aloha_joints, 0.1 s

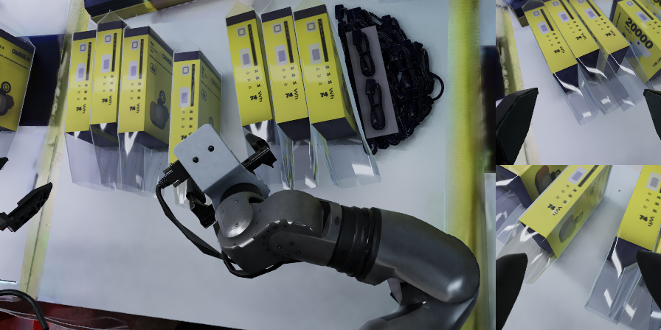R joints -64 -45 45 -33 112 47 -62, 271 7 156, 60 50 -63, 63 -78 -2, 82. L joints 0 51 54 -39 -17 79 -66, 233 274 197, 76 -31 -57, -38 -92 -1, 82. Camera 150 -196 717, 19 28 -94, 8 -96 -27
[0.003, 0.887, 0.939, -0.676, -0.288, 1.384, -1.154, 1.00, -1.120, -0.789, 0.784, -0.577, 1.957, 0.826, -1.082, 1.00]

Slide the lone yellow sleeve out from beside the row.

[0.003, 0.887, 0.939, -0.676, -0.288, 1.384, -1.154, 1.00, -1.169, -0.485, 0.912, -0.447, 1.895, 0.663, -1.389, 0.99]
